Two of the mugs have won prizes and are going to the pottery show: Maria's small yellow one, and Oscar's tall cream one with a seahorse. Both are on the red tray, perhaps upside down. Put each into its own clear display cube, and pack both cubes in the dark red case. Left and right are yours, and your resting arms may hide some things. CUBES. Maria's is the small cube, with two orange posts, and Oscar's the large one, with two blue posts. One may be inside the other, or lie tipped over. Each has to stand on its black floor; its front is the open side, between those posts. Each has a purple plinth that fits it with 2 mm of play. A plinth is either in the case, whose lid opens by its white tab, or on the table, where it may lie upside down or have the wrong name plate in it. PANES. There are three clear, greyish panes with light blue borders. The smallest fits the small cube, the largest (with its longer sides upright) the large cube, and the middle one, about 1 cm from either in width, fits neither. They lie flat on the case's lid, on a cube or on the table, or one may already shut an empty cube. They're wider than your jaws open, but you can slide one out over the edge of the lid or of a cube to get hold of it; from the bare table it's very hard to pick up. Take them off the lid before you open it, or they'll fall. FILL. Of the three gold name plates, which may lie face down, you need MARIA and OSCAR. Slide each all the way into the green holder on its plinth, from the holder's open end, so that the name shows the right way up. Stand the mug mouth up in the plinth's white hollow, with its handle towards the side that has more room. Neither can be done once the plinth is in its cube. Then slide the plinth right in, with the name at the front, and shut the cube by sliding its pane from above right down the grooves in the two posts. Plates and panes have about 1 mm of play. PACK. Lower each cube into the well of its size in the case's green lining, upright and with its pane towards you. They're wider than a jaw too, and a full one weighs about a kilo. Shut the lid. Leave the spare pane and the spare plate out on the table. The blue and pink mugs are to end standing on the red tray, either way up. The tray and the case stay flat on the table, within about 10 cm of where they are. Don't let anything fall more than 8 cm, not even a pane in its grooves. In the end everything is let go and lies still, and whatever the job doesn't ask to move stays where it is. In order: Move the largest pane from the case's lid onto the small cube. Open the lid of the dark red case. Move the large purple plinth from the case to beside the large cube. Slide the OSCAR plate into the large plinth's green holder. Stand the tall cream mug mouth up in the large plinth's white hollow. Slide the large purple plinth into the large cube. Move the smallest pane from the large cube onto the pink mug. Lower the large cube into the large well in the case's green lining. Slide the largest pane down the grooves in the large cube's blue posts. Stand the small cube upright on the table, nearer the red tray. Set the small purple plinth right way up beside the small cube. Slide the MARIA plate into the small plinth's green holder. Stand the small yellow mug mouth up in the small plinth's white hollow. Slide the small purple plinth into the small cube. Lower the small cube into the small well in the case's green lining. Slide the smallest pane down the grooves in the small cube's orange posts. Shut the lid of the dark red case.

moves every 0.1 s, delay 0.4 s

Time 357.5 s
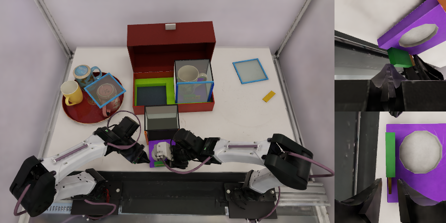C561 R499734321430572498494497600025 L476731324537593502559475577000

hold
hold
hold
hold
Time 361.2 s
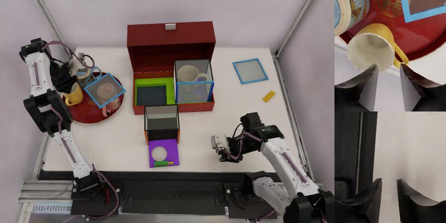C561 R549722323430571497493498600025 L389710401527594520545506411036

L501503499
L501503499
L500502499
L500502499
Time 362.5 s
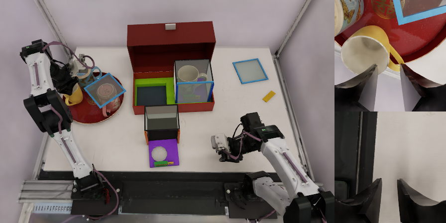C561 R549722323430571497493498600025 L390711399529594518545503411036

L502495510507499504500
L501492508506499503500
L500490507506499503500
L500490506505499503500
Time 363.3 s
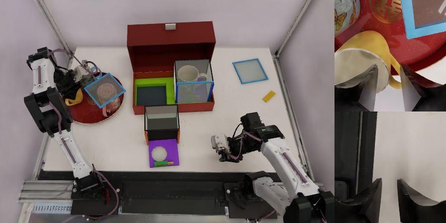C561 R549721323430571497493497600025 L390722400529594518548502412036

L501493502
L502493503
L501493503
L501493503
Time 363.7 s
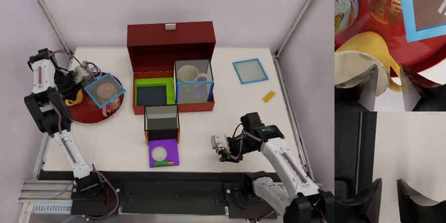C561 R549721323430572497493497600025 L390723400529594518548501412036

L502493503
L501493503
L500493502
L499493501
L499493501
L500494501
L500495501
L500497501
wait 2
L500501500499500500464
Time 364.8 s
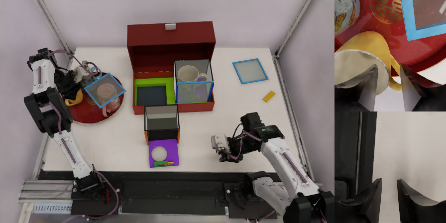C561 R549722323430572497493497600025 L390722400529594519548503412036

L500501500499500500464
L500501500499500500477
hold
hold
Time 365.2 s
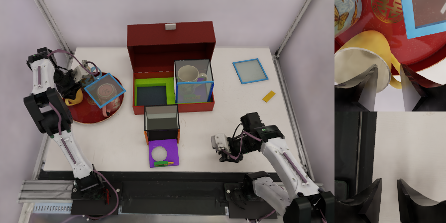C561 R549722323430572497493497600025 L390721400529594520548504412030

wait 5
L499500502
L499500502
hold
hold
hold
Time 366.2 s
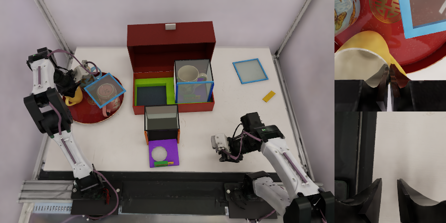C561 R549722323430572497493497600025 L390721400529594519548503412005

hold
L501491496
L502481492498500499496
L501473489497500498496
L501468488497500498496
L500458485500498499496
L500450482502496500496
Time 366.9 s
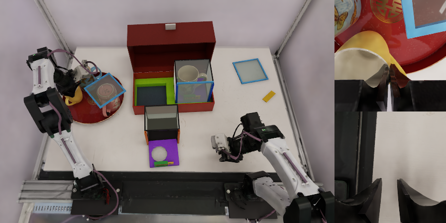C561 R549722323430572497493497600025 L390720399529594518548502412005

L501461471503493501496
L500470462506489503496
L503480445505485503496
L504485435504482503496
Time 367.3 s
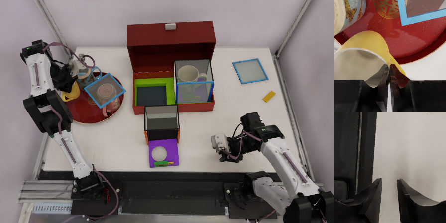C561 R549722323430572497493497600025 L390710399528594519548503412005

L513489437504479503496
L523494441505477502496
L536499445504474501496
L543501448503471500496
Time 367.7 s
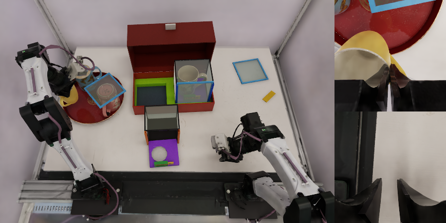C561 R549722323430572497493497600025 L393704386527594520554503416005

L550502454503470500496
L553504457503468499496
L552505460502465499496
L551507462502463499496
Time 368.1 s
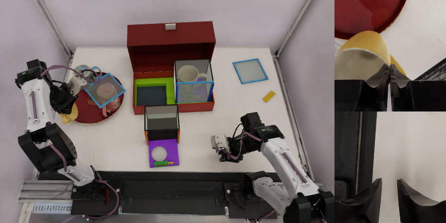C561 R549722323430572497493497600025 L402702365521594525569504428005

L547507466501462499496
L543509469500461500496
L541506479500459499496
L540505486501459500496
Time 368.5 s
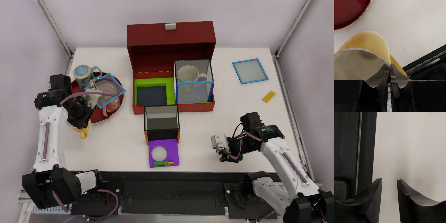C561 R549722323430572497493497600025 L423701348514594531584506446005

L542505490501457500496
L545504492502456501496
L552501496504453501496
L558498499506451500496
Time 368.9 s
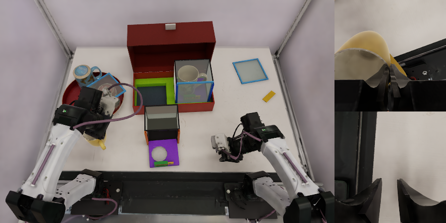C561 R549722323430572497493497600025 L439701340509594533593504463005

L562497501507449500496
L563498501507449500496
L557499507508452500496
L550501512508455501496
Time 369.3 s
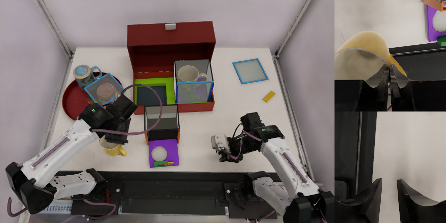C561 R549722323430572497493497600025 L456702334498595530599505490005

L538503519509461501496
L530505523509466502496
L518511521507476502496
L509516518504485502496
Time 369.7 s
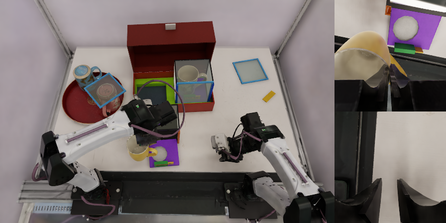C561 R549722323430572497493497600025 L481702333488595529596504527005

L499513512503491503496
L495508509503495503496
L493505507503496503496
L492504506503497503496
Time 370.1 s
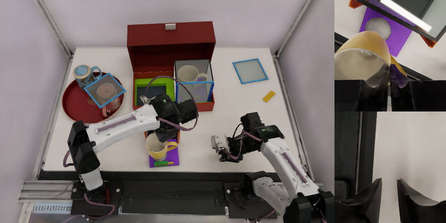C561 R549722323430572497493497600025 L494704338482594528585500553005

L492504506503497503496
L492504506503497504496
L491504505502498504496
L491504505502498504496
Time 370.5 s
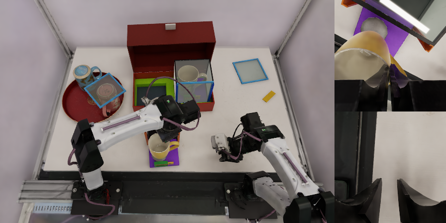C561 R549722323430572497493497600025 L495706339482594528583500556005

L492504503501499503496
L494504502
L496502501
hold
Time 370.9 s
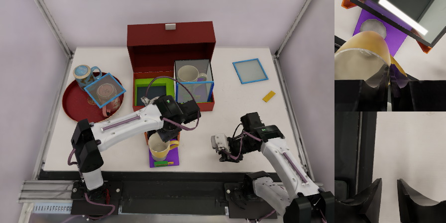C561 R549722323430572497493497600025 L495706340481594530582499557005

hold
hold
hold
L502504498502503498496
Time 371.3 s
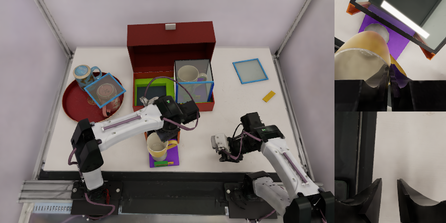C561 R549722323430572497493497600025 L493707340478593530582500558005

L505509497504506496496
L504514497504506496496
L506511498504505495496
L508508501504504494496
L509507501503504495496
L508506500502504496496
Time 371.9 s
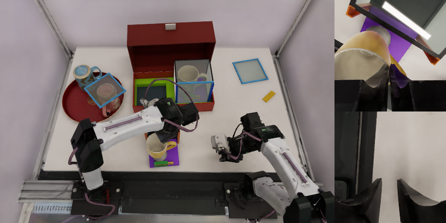C561 R549722323430572497493497600025 L492712340476592530582502558005

L507503500502503497496
L506503499502503497496
L504504499501503498496
L503504498501503499496
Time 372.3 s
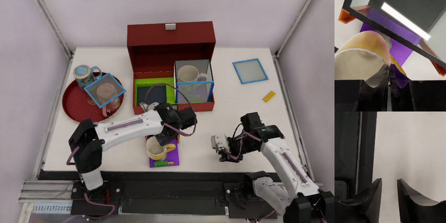C561 R549722323430572497493497600025 L492716340478592531582501557005

L505505500500502498496
L506506501500501498496
L505506501
L506506499
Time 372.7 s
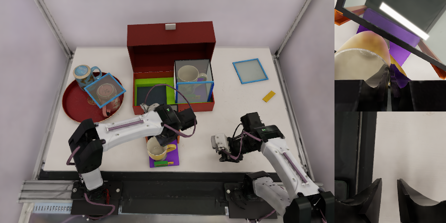C561 R549722323430572497493497600025 L493718341479592532582499557005

L506506499
L505506499
L505505499
L505506499
L504505498
L504505498
L503496497500502496496
L502486497501503492496
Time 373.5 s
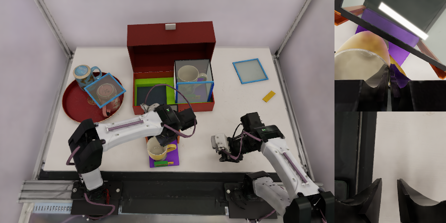C561 R549722323430572497493497600025 L493718341480592532582498557005

L505488495501503493496
L510489494500502495496
L514490496500502496496
L515491497500501495496
L513495497500501496496
L512497497500501496496
